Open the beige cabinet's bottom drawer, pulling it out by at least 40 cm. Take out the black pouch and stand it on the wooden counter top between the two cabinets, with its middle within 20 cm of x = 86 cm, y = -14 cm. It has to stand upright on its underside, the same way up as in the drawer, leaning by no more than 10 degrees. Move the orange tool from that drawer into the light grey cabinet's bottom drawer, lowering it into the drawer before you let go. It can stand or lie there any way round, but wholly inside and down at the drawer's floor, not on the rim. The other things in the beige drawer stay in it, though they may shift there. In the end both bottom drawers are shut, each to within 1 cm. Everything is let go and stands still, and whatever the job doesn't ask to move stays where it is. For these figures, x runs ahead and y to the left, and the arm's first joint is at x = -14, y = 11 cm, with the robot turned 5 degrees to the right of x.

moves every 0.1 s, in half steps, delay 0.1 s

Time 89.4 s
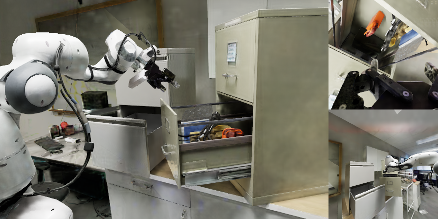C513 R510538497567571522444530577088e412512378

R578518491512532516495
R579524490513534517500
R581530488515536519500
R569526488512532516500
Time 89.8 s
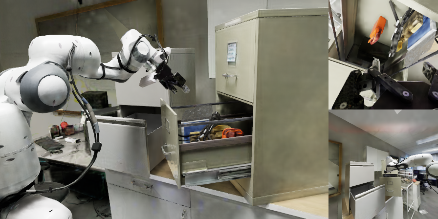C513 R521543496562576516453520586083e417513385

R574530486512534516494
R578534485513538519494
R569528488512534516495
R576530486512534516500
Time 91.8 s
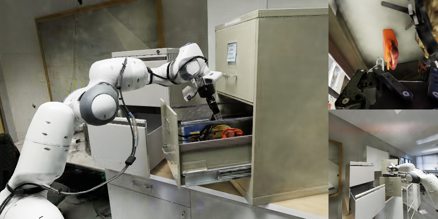C513 R558572491537592508504490599071e443531409

R523504493500512500500
R521504494500512500500
R514500494500510500500
R511496493500510500500
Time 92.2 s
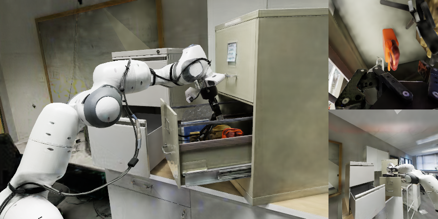C513 R560574491536593508506489599071e445533410

R509492490500508500500
R507492490499508497500
R507492490499508497500
R507492490499508497500
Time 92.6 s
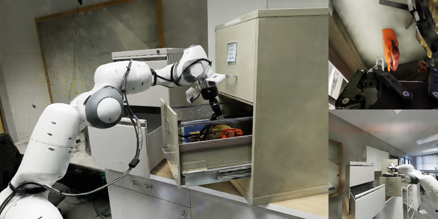C513 R561574491536593508507489599071e446533411

R507492492499506497500
R504494495
hold
hold
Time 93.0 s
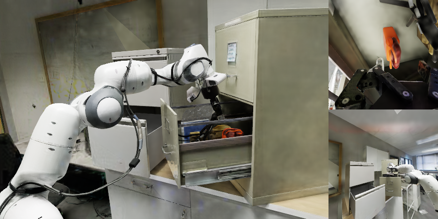C513 R561573490536593507510489599071e446534411

hold
hold
hold
R501500496
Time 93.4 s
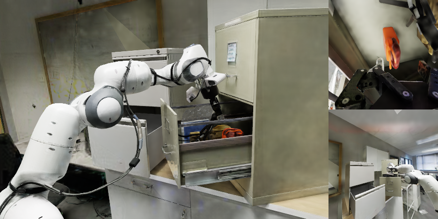C513 R561573491537593507510489599071e446534411

hold
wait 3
R515520500
R531540502
R545558504
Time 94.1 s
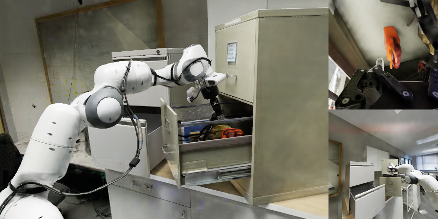C513 R562574490537593506510490599071e446534411

R556568508502500501500
R555566511
R550560516
R540554519507498498500
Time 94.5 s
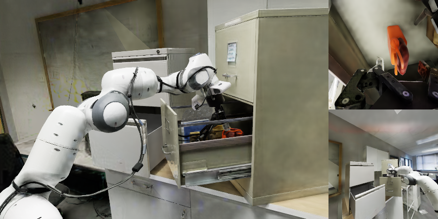C513 R567584489536593502512493599071e450538413

R534550519507496498500
R524532518509496499460
R519516514508498501460
R511504512508498501460
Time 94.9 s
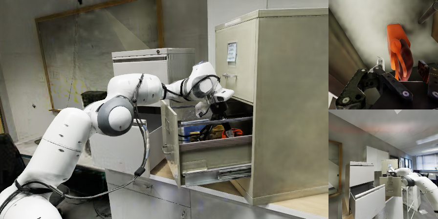C513 R571592490537593502512493599064e452542415

R509498511508498501460
R508498509508498501460
R508500509508498501460
R508500509508498501460
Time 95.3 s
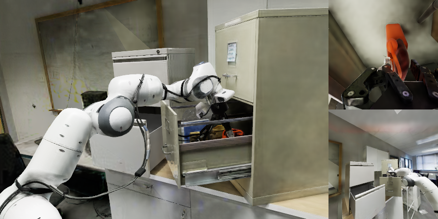C513 R572592490537593503512492599044e452542415

R506500508506496500460
R504500508
R502500507
R500500506
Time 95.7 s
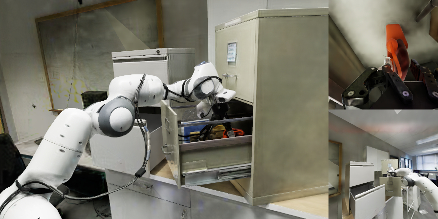C513 R572592491537593505512490599044e453542415

R499500504
R487472500
R473444498
R449408490496500501490
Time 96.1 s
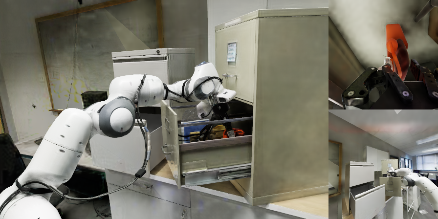C513 R572591492537593506511489599044e453542414

R424372480493500502490
R405346470489502503490
R422374467489502501490
R422376460487504500490
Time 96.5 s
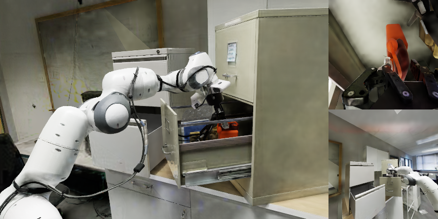C513 R564579493535593507509489599044e449538413

R422378456484504499490
R413370451482506498490
R407356456485502495490
R405348457487498494490
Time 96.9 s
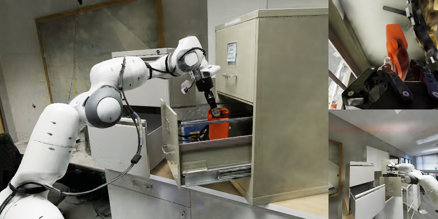C513 R553563490534594503508494600044e444533411

R406346459489488488490
R408348460490478484490
R409352463493468481490
R405358463496462480490
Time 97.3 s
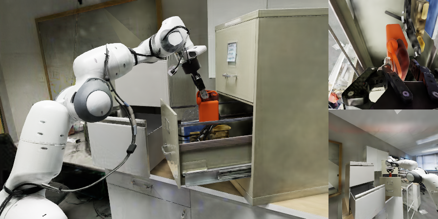C513 R541542490540592505498496600044e437527408

R403364461497458478490
R407368464497454476490
R403382475499454477490
R402396485498456479490
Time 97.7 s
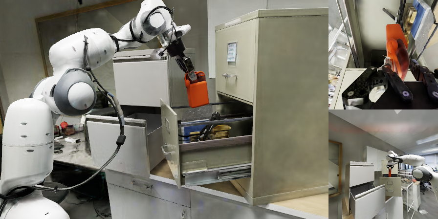C513 R527521489546587516475496597044e428519399

R406424499497462482490
R412448512498466487490
R426466516497474489490
R433478525497476491490
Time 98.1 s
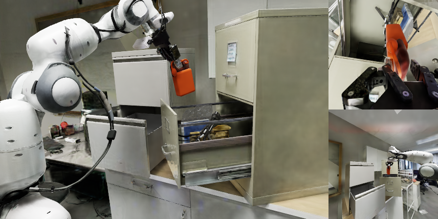C513 R512510493547584527454497589044e421515392

R434486529499478491490
R430486534500480494490
R448486519500486494490
R445486520499486496490
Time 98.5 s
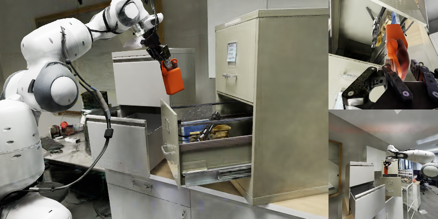C513 R501510501544584532443499582044e418514391

R443484522500484494490
R435484532501480496490
R447484521501484496490
R446486525501484496490
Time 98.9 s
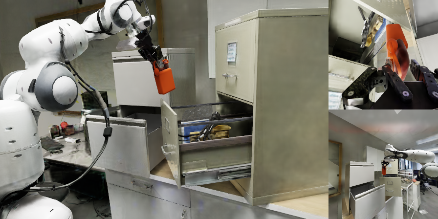C513 R492510507541584535436500577044e417514392

R445488529501484496490
R437492539501482496490
R454492527503486499490
R458502533501488498490
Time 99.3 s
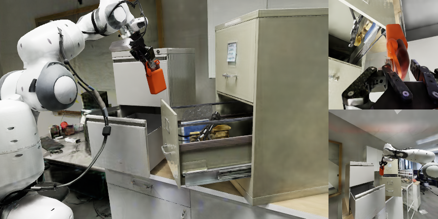C513 R482510514538584539429500570044e416514393

R461512538498488499490
R459520544498488499490
R459532550497488501490
R465542552495490503490
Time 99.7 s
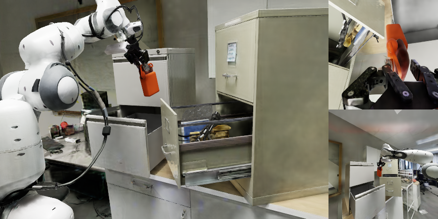C513 R474514520534585540424500565044e415515395

R469550551495490503490
R474554548493492502490
R477556547492492504490
R477558545492494504490
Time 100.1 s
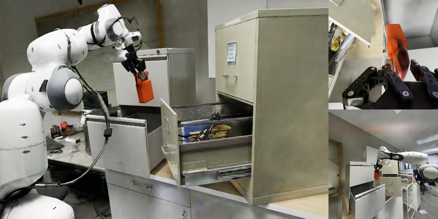C513 R468525529529588538420500560044e416517400

R485536533
R487534536497496501490
R484536537495496503490
R481540540495496503490
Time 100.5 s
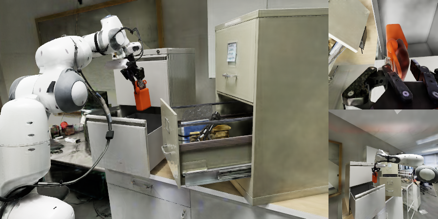C513 R464535535525590535418500557044e417519405

R485530535495496503490
R487526534
R491516529497498501490
R492510525
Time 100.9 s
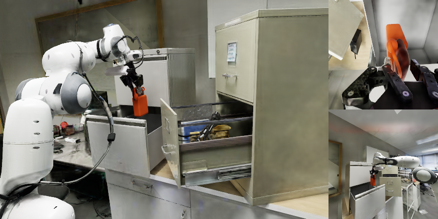C513 R461544541521592532416500555044e418522409

R493504521498498499490
R495500517
R495496515500500500490
R498492512
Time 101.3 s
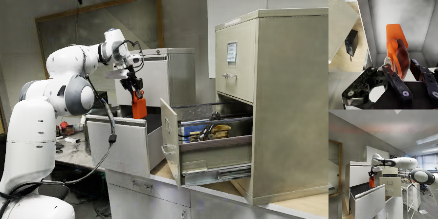C513 R459549544519593531416500554044e418523412

R499490510500500500490
R499490508
R498492508
R498490506499500497490
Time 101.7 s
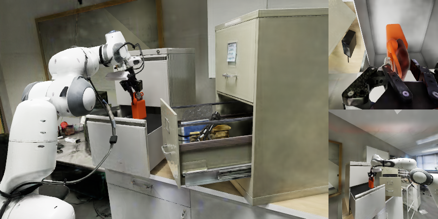C513 R458551546518593531415499553044e419525414

R501484504
R502480501
R505478497
R504478495
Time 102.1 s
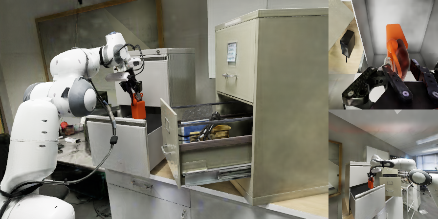C513 R458552547518594531415499552044e419525415

R504478495
R504482493
R504488493
R506496494
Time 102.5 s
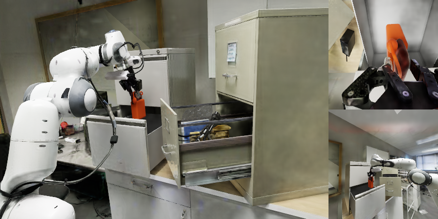C513 R458550547518593531415499552044e419525416

R505500497
R505504497
R504502499
hold
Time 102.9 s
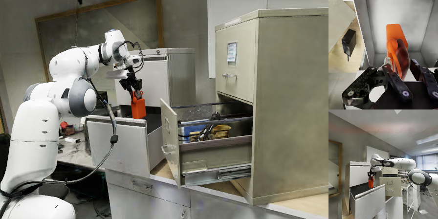C513 R458549547519593530415500553044e419526416

hold
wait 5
R502530507
R503558516
R505580525
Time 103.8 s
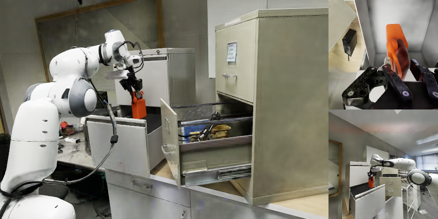C513 R458550547519593530415501553044e419526416

R507596532
R508600534
R509596530
R508594528
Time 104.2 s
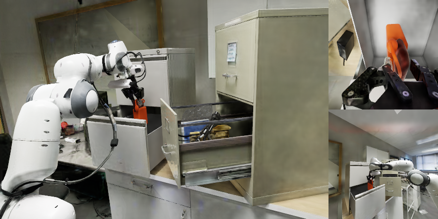C513 R459564551519594529414501552044e419527418

R509592526506504502490
R508588521506504502490
R507590517506506502490
R508592515504506501490
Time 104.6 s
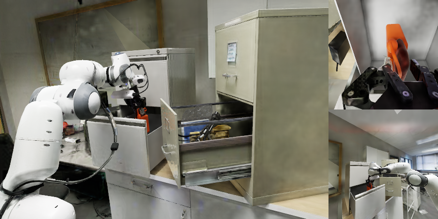C513 R460577556519594529414502551044e420529420

R507586511504506501490
R508588509506506502490
R508590509506506502490
R506582506506506502490
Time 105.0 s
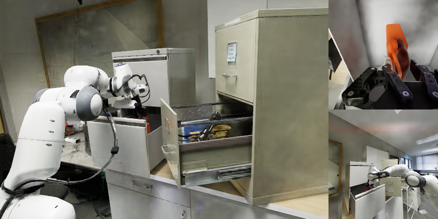C513 R461591558519594529414502551044e421531422

R506574502506504502490
R504564499506504502490
R504554495506506502490
R502546492506506502490
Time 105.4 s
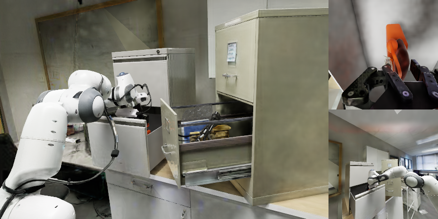C513 R462602560519594529414502551044e421533424

R501538492506506502490
R500532494504506501490
R500522494504506501529
R500512494506506502529
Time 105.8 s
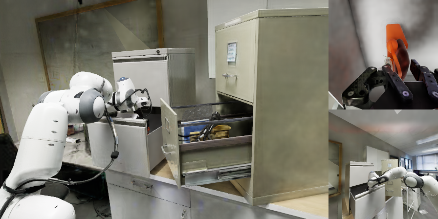C513 R462608559519594529414502551044e422533425

R499506496506506502529
R499508491503506503522
R498512487503506503514
R498516487501506503505
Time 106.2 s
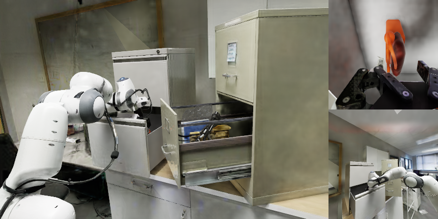C513 R462607560520593530414501551070e422533425

R496516486
R497514484
R495508488
R497502491
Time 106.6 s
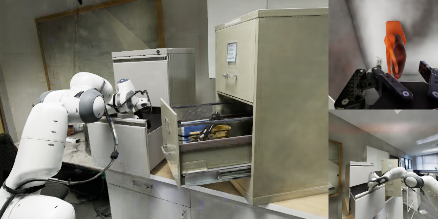C513 R462609559520593530415501553073e422533424

R497498495
R498498499
hold
R499476502
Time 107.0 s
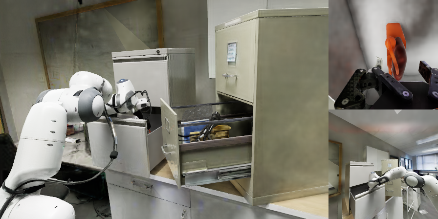C513 R462609558519593530415500553073e422532423

R499452502
R501430503
R500416500
R497402495
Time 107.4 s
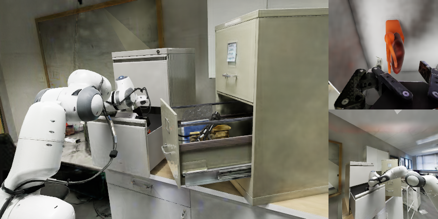C513 R462603558520593532415500553073e421531422

R493394489
R490388484
R489386482495496503500
R491420489495496503500
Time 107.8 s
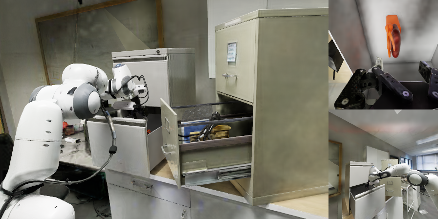C513 R461586556521592532416500555073e420528419

R493456496494496504500
R495490503494494504500
R496506507494494504500
R495508509496494505500
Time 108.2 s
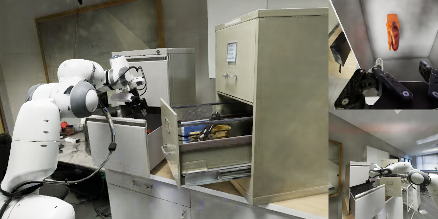C513 R461578554522592532417501555073e419526417

R495508509496494505500
R497506510497494503500
R501500511
R501496509
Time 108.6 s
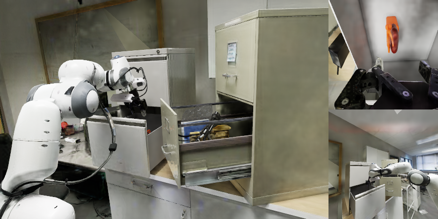C513 R460579554520593530415500553073e420527418

R502496507
R501496503
hold
hold
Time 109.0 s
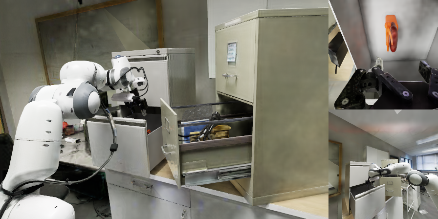C513 R460579556519593530415500553073e420528419

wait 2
R489466467503502497500
R478432436508502496500
R466406403511504491500
R455394377514504490500
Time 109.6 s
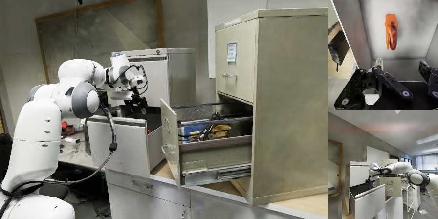C513 R460574554520593532415500552073e419526416

R450418367516506488491
R450452368519508487491
R452482373519508485492
R465504405514506488500
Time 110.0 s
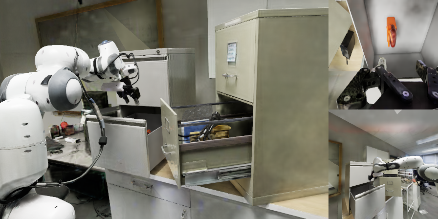C513 R454559540523589538415499553063e413516398

R463514406514506488489
R460514408519508487489
R456512400522508484490
R459510411519506487500
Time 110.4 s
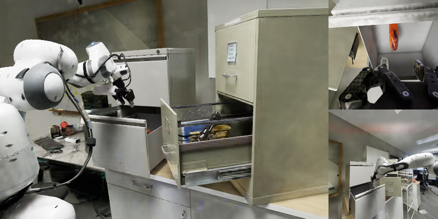C513 R450559528528586543416500555054e408512383

R457506404519506487491
R456504402521506486490
R454504395522506484491
R461506412519504487500
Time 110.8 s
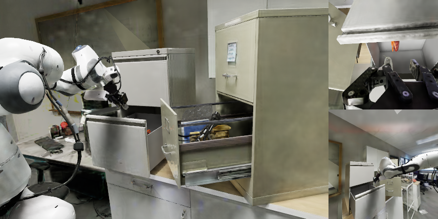C513 R444558518533581548417500557043e404511369

R463522411519504487492
R465536411521504486492
R473540426519504487493
R480562443516504490500
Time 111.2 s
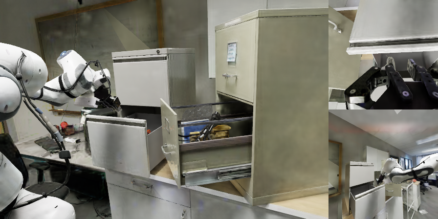C513 R439560507538576553418500557034e399513356

R491578463513504492500
R497590476511504493500
R500600487508502494500
R498602493506502496500
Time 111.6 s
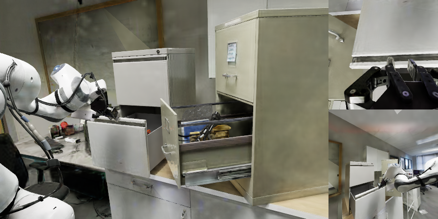C513 R438570502540573556419500558035e395514351

R498602499505500497500
R495580503507500498500
R507558525507500498500
R519540546507500498500
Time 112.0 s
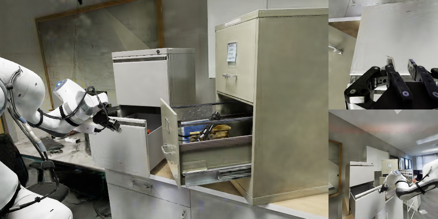C513 R439583502541572555419501559035e394513355

R519524552
R516516554
R511508552
R508504549
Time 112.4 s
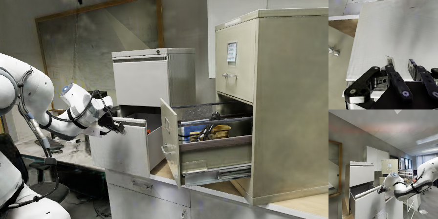C513 R443587508542572556420501559035e395512362

R508502549
R509502551
R515502564
R522502576
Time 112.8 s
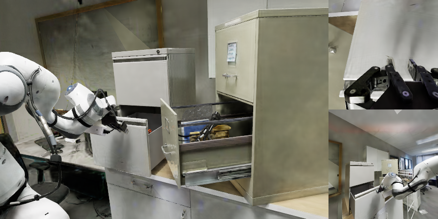C513 R445587512542572555420502559035e397511368

R532502592
R538502605506498502500
R530502589506498502500
R533500594
